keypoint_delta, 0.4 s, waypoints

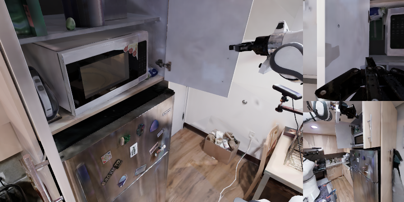R 367 245 864, -58 28 77, -80 -1 -60, 0. Camera 512, 0 52 85, 100 0 0

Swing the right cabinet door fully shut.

R605501510487488495489488493
